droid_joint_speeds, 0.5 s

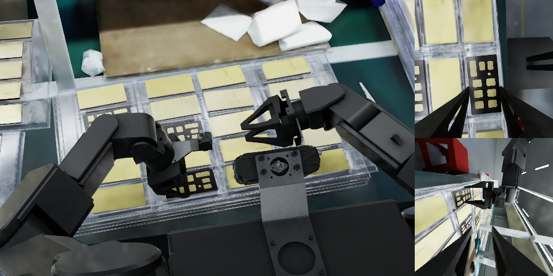R joints -38 30 47 -75 57 5 -61, 471 -59 128, -1 97 -26, 0 26 97, 35. L joints 44 -23 -53 70 45 -58 -62, 440 75 33, -3 -42 -91, -100 2 3, 54. Camera -355 150 1170, 62 -10 -78, -16 -99 0

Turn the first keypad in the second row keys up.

[0.00, 0.00, 0.00, 0.00, 0.00, 0.00, 0.00, 0.64, 0.00, 0.00, 0.00, 0.00, -0.02, 0.01, 0.01, 0.31]
